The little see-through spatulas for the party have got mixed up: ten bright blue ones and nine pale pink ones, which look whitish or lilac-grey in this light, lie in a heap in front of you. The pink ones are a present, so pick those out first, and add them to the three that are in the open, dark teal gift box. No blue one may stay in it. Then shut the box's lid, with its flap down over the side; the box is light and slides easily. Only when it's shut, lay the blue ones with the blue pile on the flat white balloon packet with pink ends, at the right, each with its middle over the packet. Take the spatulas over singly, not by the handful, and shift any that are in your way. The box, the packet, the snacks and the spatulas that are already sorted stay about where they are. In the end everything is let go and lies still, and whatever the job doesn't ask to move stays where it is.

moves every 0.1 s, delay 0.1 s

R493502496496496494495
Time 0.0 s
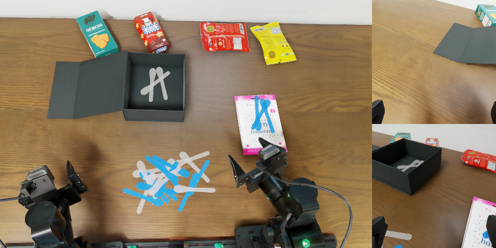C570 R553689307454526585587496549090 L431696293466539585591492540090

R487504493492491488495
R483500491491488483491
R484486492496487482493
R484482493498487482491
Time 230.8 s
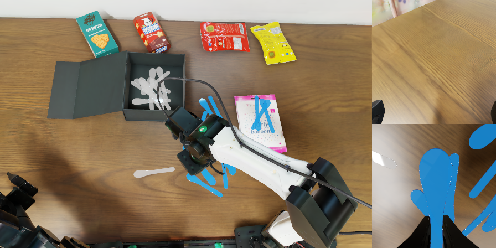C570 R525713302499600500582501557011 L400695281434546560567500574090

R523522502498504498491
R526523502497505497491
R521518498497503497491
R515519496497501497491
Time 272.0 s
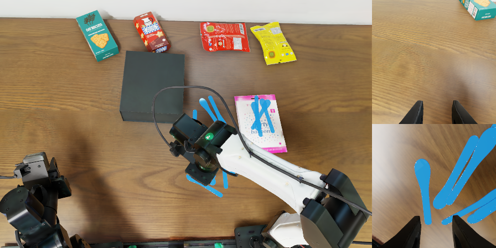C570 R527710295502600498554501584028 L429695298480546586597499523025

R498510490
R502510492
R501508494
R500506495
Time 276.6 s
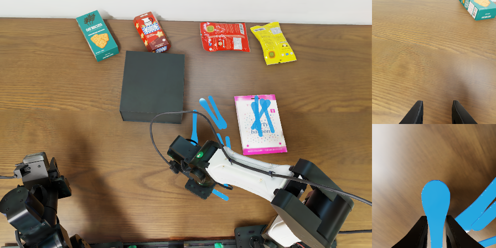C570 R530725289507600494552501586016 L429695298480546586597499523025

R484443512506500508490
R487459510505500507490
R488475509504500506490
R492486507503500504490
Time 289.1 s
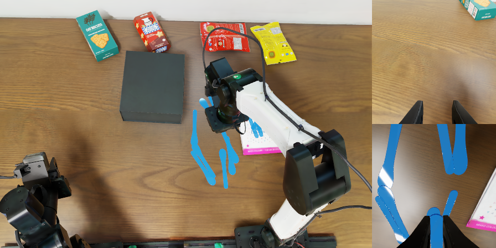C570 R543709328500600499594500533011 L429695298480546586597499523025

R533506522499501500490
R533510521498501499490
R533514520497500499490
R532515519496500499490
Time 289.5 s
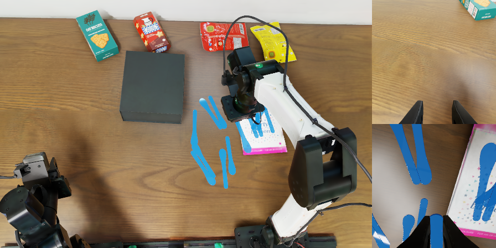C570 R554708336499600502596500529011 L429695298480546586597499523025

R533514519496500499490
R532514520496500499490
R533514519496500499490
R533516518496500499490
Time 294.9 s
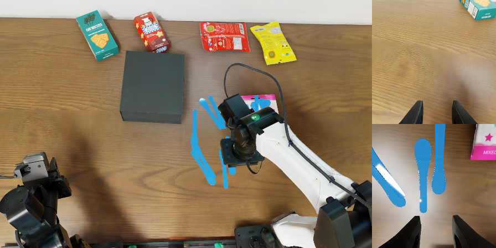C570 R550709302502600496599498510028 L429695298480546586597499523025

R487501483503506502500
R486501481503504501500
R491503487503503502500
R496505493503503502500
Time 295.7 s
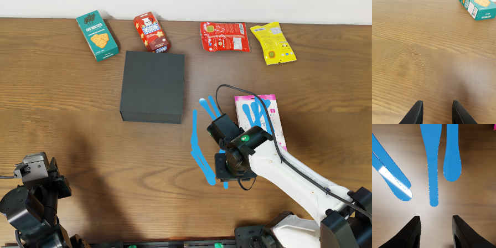C570 R547715294503600496600498504028 L429695298480546586597499523025

R497501497503499502500
R498502497503499502500
R497500497
R497497499
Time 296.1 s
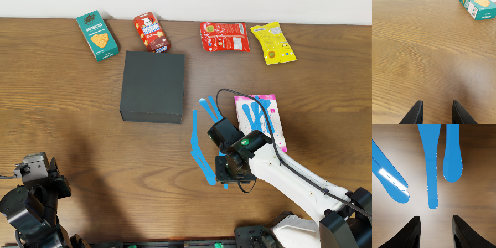C570 R548717293502600496600498504028 L429695298480546586597499523025

R496494500503499502500
R496494501503499502500
R496494501503499502500
R496495500
R497496500
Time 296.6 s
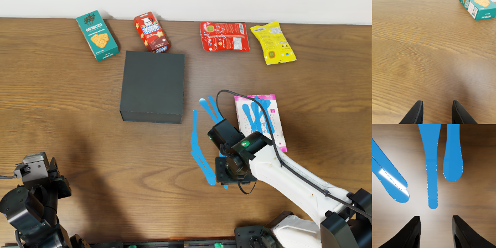C570 R548717293502600497600499504028 L429695298480546586597499523025

R498498500
hold
hold
hold
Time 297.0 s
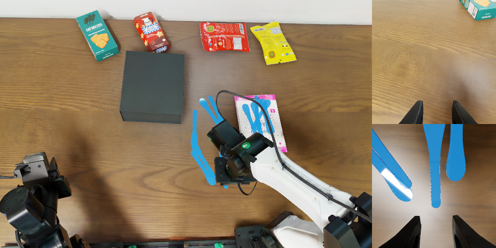C570 R547716293501600499600499504028 L429695298480546586597499523025

hold
R500513501500499500500
R501527501500498500500
R503533498498498498500
R506533494496498497500
R505524496497498497500
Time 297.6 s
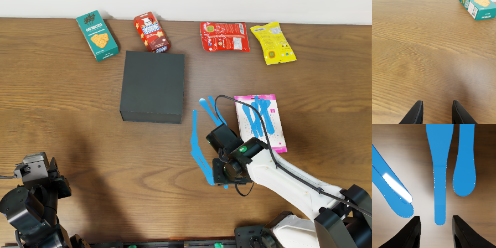C570 R546724294499600501600501505028 L429695298480546586597499523025

R504517496497498498500
R503511498497499498500
R503507498498499498500
R503505498
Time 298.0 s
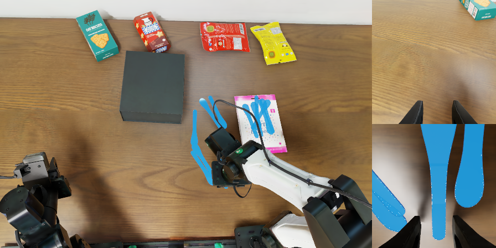C570 R547728293500600500600500505028 L429695298480546586597499523025

R503504498
R503504498
R503504499
R502504499498499499472
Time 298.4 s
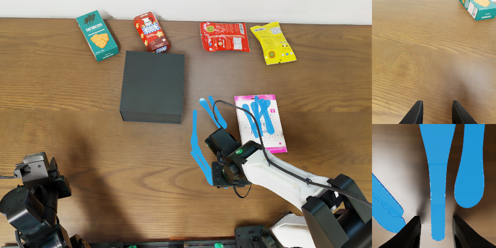C570 R547729293500600500600500505028 L429695298480546586597499523025

R502503499499499499472
R502503499499499499491
R502503499499500499490
R501492500499500499490
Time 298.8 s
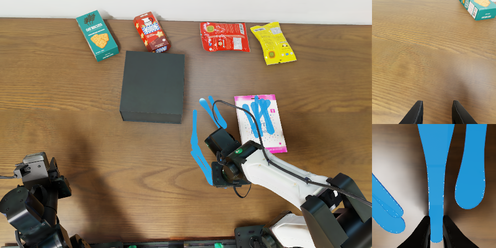C570 R547729293500600500600500506011 L429695298480546586597499523025

R500480501
R498466504
R493453511503500503490
R489446517506500505490
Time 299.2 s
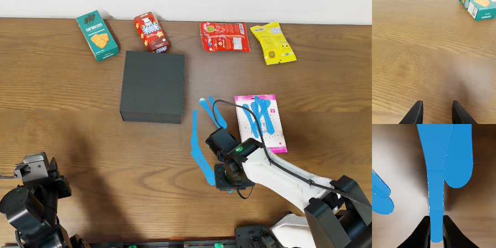C570 R549724290505600493600496507011 L429695298480546586597499523025

R489445515507500505490
R490461513506500505490
R491476512506501505490
R494486509504501503490
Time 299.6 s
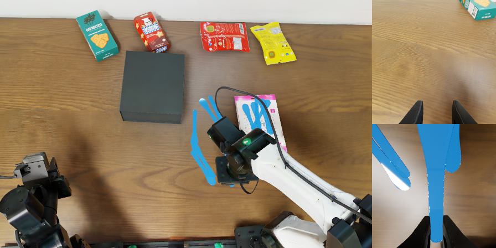C570 R548712292503600496600497507011 L429695298480546586597499523025

R495488507503501503490
R494488508504501503490
R494488509504501503490
R495490507503501503490
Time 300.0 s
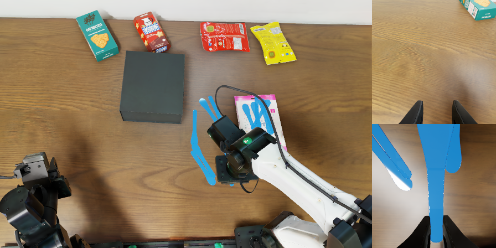C570 R547711292503600497600498507011 L429695298480546586597499523025

R497494504
R499497501
hold
hold
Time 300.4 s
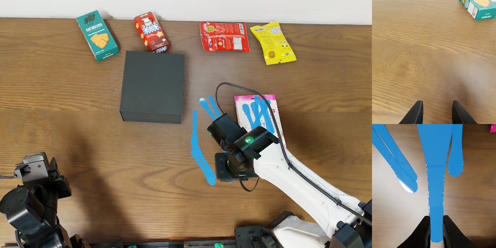C570 R546709294501600499600499507011 L429695298480546586597499523025

hold
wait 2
R509501511
R518502521
R523504528
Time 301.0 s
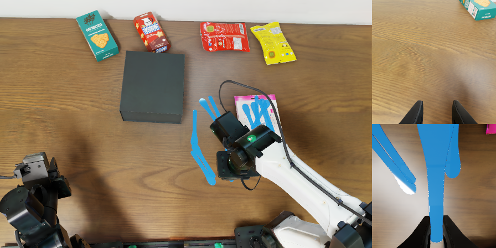C570 R548708296500600499600500504011 L429695298480546586597499523025

R524507528499495499490
R524508529499494499490
R524507530499493499490
R524507530499493499490
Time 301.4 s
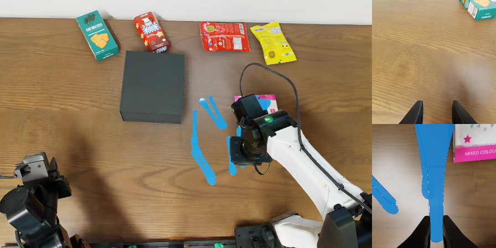C570 R557709305500600499600500501011 L429695298480546586597499523025

R524507530499493499490
R524508529499494499490
R525508530499494499490
R525509530499494500490
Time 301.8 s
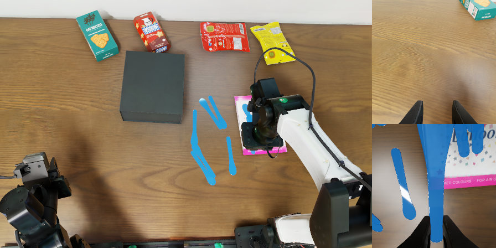C570 R565710316500600499600500502011 L429695298480546586597499523025

R525510530499495500490
R515509519498495500490
R512514515498495499490
R511517514499495499490
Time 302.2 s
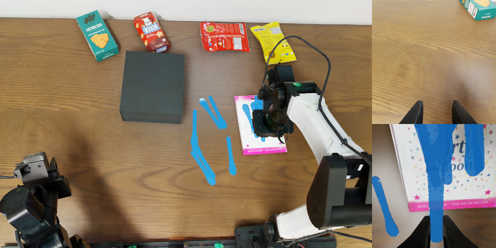C570 R573711324500600500600500503011 L429695298480546586597499523025

R513520515498497499490
R509516509498497500490
R505516505498497500490
R503516503499497500490
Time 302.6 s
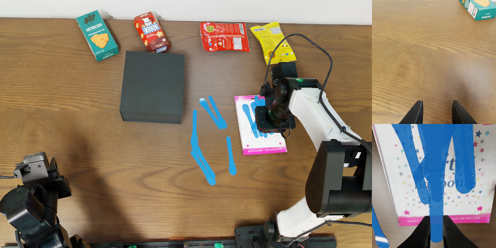C570 R576714328500600500600500504011 L429695298480546586597499523025

R502519501498498499490
R502520498497498499490
R502521495495498500490
R502522493495498500490
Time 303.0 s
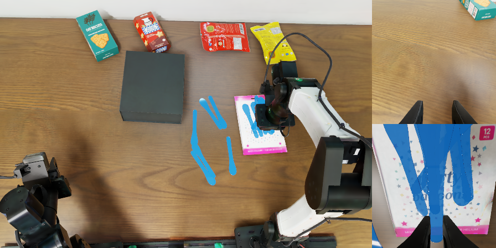C570 R576716331500600503600500505011 L429695298480546586597499523025

R502520492495498500490
R501519491495498500490
R501520489495499500490
R501520488495499500518
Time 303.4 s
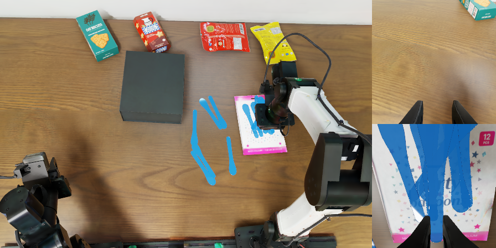C570 R577718333500600503600500506011 L429695298480546586597499523025

R500519486494499500518
R500518486494499500514
R500517487494499500500
R500517487494499500500
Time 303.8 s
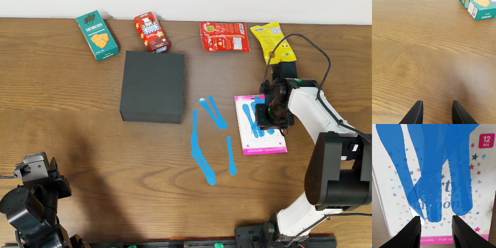C570 R577718333500600504600500505028 L429695298480546586597499523025

R500517487494499500500
R500513489495499500500
R500507494497499500500
R500502498
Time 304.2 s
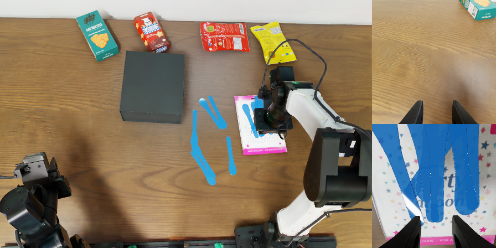C570 R577722330500600499600500506028 L429695298480546586597499523025

hold
hold
hold
R499478499
R499455499
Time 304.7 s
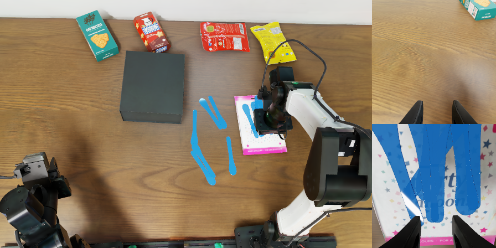C570 R577722329500600497600500506028 L429695298480546586597499523025

R491445503504499499500
R484443512511499499500
R474458503510499500500
R467472495508499500500
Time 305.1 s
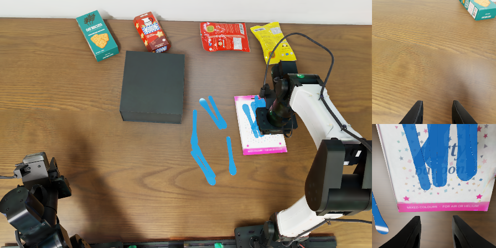C570 R575711325500600493600501508028 L429695298480546586597499523025

R463483490506500500500
R463491483504501500500
R463496479502502500500
R464498478502503500500
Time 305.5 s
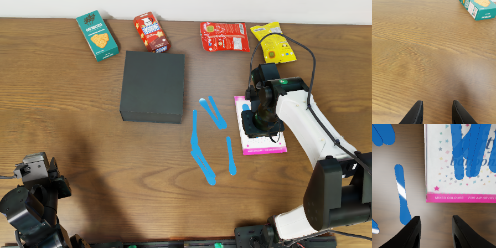C570 R563708321501600496599500512028 L429695298480546586597499523025

R475495487504503500500
R479497490504504500500
R479500491504503501500
R478502489503502501500
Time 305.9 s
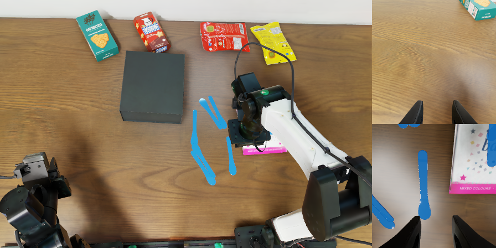C570 R555710316501600495599499512028 L429695298480546586597499523025

R486503491503502501500
R493504494504503501500
R497503495504502501500
R497501495503501501500
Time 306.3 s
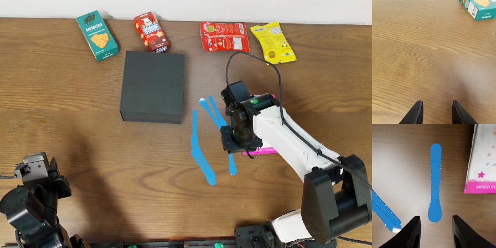C570 R552714313502600495599499511028 L429695298480546586597499523025

R497500497503501501500
R496500498503500501500
R496500497503500501500
R496501497503500501500
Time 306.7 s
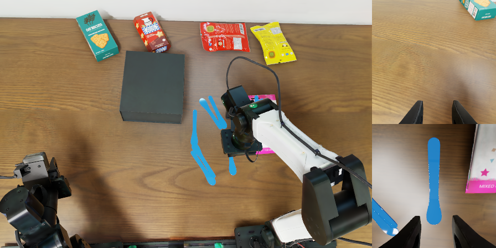C570 R553717311502600495599499510028 L429695298480546586597499523025

R496498498503500501500
R495495500504500501500
R495493501504500501500
R495493501504500501500
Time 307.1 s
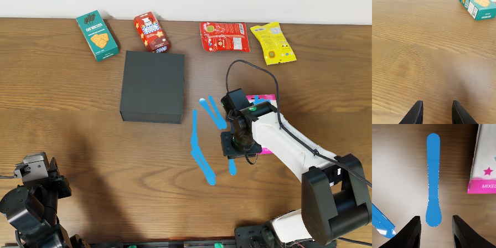C570 R553718310502600495599499510028 L429695298480546586597499523025

R496493502504500501500
R496493502504500501500
R497494502503500501500
R498497501
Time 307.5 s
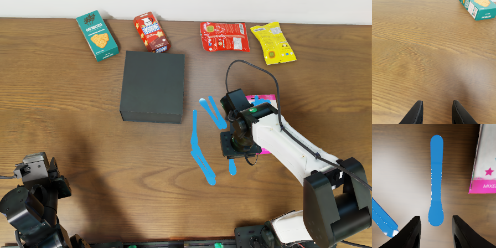C570 R552717310501600497599499510028 L429695298480546586597499523025

hold
hold
hold
hold
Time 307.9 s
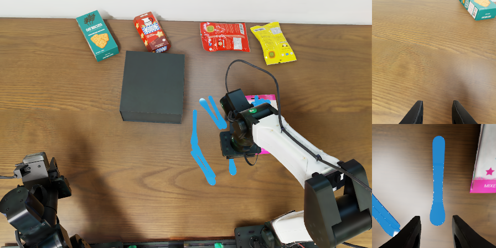C570 R551717310501600498600500510028 L429695298480546586597499523025

R501512500
R502525499500501500500
R503532496
R504534493496501498500
R504528493495501498500
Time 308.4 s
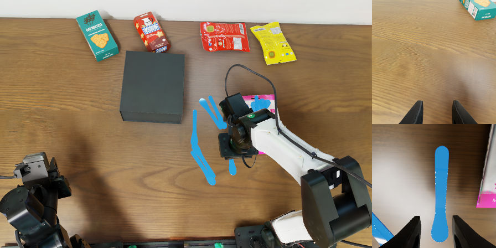C570 R551723312499600502600501510028 L429695298480546586597499523025

R504521494496501498500
R503513495496500498500
R503510496496500498500
R504508496497500498500
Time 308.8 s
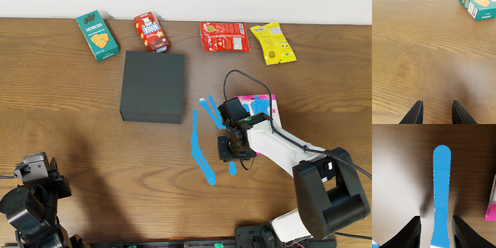C570 R551727311499600501600501509028 L429695298480546586597499523025

R503507496497500499500
R503507496497500499500
R503507497497500499500
R503506497497500499472
